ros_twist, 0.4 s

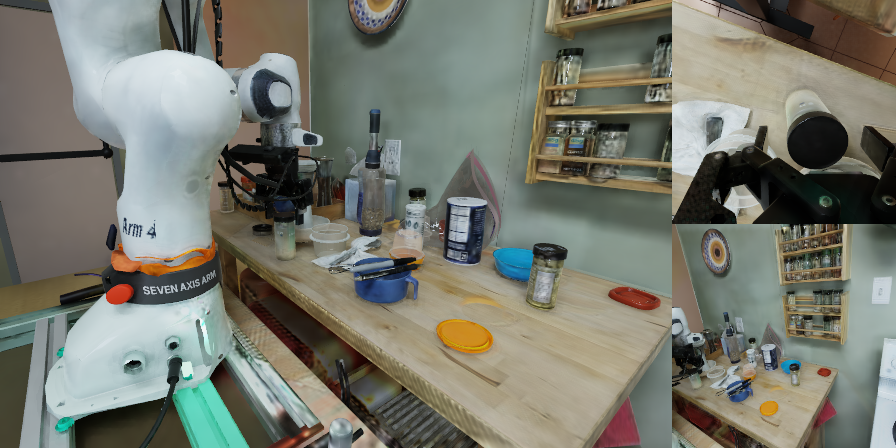R 281 210 88, 1 1 -100, -33 94 1, 87. Camera -90 -485 308, 57 77 -28, 80 -60 0

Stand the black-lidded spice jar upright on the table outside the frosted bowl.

twist: {linear: {x: 0.001, y: -0.001, z: 0.165}, angular: {x: 0.00, y: 0.00, z: 0.00}}
gripper: {position: 0.087}
